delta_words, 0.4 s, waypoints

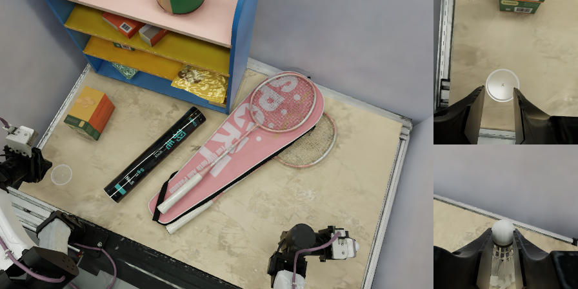R 361 903 -2, 100 6 -3, -3 -5 -100, 20. L -503 912 233, 21 71 67, 96 -1 -29, 32. Camera 1047, 0 95 30, 100 0 0

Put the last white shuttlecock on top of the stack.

R down 14 away 1 tipaway 2 close 20 L right 0 tipaway 0 open 1
